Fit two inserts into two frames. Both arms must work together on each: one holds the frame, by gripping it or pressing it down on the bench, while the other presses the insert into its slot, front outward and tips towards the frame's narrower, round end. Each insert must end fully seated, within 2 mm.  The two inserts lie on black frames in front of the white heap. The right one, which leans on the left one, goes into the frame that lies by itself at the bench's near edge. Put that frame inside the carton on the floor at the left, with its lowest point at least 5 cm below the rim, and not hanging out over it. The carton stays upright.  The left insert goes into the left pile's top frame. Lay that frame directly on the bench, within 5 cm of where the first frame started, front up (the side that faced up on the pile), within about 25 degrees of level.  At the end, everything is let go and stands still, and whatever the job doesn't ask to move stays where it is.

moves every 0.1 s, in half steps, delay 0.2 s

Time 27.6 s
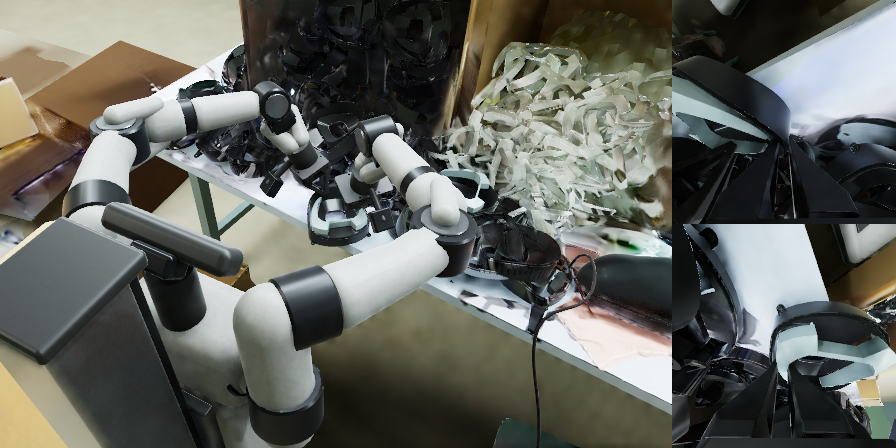C545 R509706465491595529408503462011e533638377 L491705477537593504453516587011e408640436

R503504500
R501504501
R501504501
R503504500
R503504500
R503504500
R503502500
R503502500500500500514
R503502500500500500506
R503502500
R506502500
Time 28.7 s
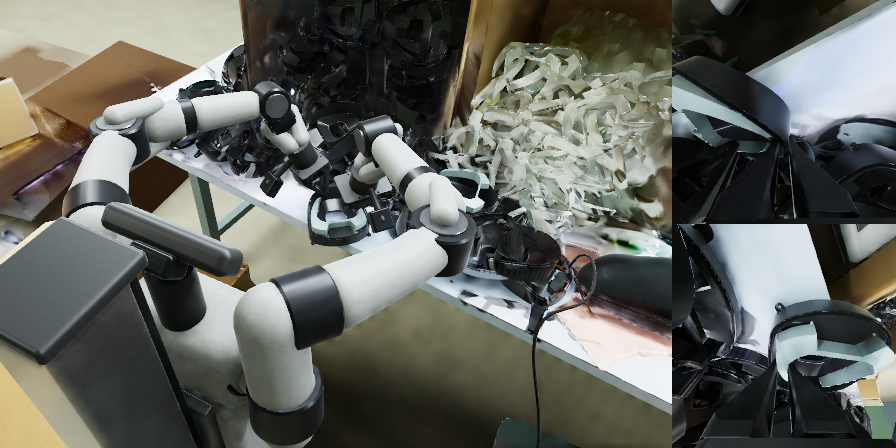C545 R508706465491595529408503461015e533639378 L491705477537593504453516587011e408640436

R506502500
R504500502
R503500500
R504502499
hold
R503484500
R501466499
R495470488
R487476479
R479488473
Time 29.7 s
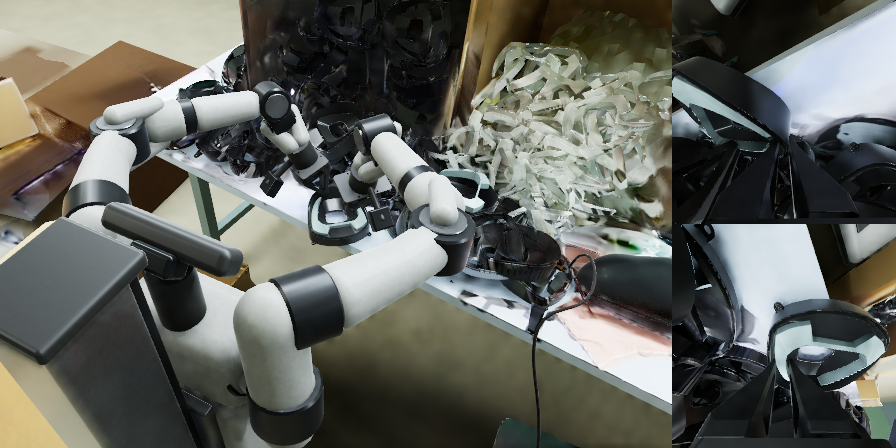C545 R509705465491595530408503462015e533638378 L491705477537593504453515587011e408640436

R474492477
R476496479499498501484
R479496479500500503484
R477496480
R480494483
